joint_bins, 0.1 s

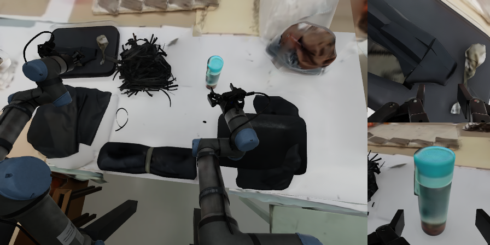R joints -83 -129 -100 24 100 -5, 809 -299 175, 86 27 -43, 30 -96 0, 86. L joints -71 -142 -66 -19 83 -27, 936 455 122, 68 11 -73, 53 -76 38, 42. Camera 467 -195 870, 22 7 -97, 11 -99 -4

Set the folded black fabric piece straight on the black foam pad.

128 128 128 128 128 128 253 130 130 128 123 128 110 121
